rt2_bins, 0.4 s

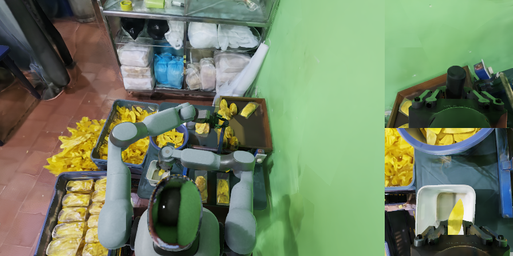R 399 144 177, 13 20 -97, -11 -97 -21, 25. L 640 -219 362, 21 -81 -55, -89 7 -45, 29. Camera -105 -36 1387, 56 2 -83, 7 -100 3

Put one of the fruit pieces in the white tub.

0 122 139 128 131 131 128 206 128 128 128 128 128 128 255
